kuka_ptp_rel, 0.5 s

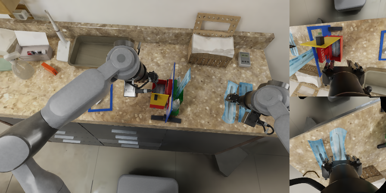R joints -80 -47 47 93 -3 43 -42, 549 -359 59, 42 -4 -91, 29 95 9, 49. L joints -71 -62 77 -78 -16 -42 70, 574 30 148, 34 -26 -90, 7 96 -26, 50. Camera 176 24 821, 43 3 -90, 8 -100 0

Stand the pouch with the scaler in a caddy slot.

R: PTP_REL {A1 -1.37, A2 -2.62, A3 -1.47, A4 -9.01, A5 20.41, A6 0.20, A7 -10.31}
R: GRIP(5.1)
L: PTP_REL {A1 2.34, A2 13.80, A3 -4.09, A4 -16.95, A5 21.48, A6 0.93, A7 -7.31}
L: GRIP(50.1)
